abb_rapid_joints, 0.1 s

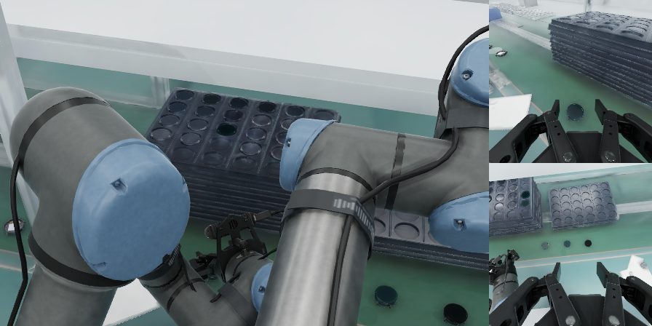R joints -91 -57 -119 -70 88 3, 355 -370 402, 40 -4 -92, -10 -100 0, 62. L joints -127 -120 -132 2 142 -67, 432 -9 95, 64 51 -58, 62 -78 0, 62. Camera -288 -245 1000, 72 18 -67, 24 -97 0
T_ROB_R: MoveAbsJ [-91.4,-57.3,-119.0,-70.1,88.4,3.2], vmax, fine, tool0;
T_ROB_R: g_MoveTo 62.0;
T_ROB_L: MoveAbsJ [-126.8,-120.3,-131.9,1.6,142.3,-67.0], vmax, fine, tool0;
T_ROB_L: g_MoveTo 62.1;

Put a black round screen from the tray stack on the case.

Stop;
